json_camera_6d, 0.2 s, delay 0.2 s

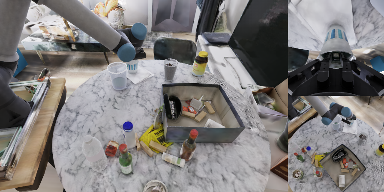R -80 -259 1005, -21 19 96, -95 21 -24, 24. Camera 623, 0 -72 -69
{"arm": {"position": [-0.080, -0.259, 1.005], "rotation": [0.250, 0.959, -0.137, -0.946, 0.211, -0.244], "gripper": 0.024}}

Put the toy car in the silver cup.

{"arm": {"position": [-0.080, -0.261, 1.004], "rotation": [0.255, 0.957, -0.138, -0.946, 0.218, -0.239], "gripper": 0.038}}
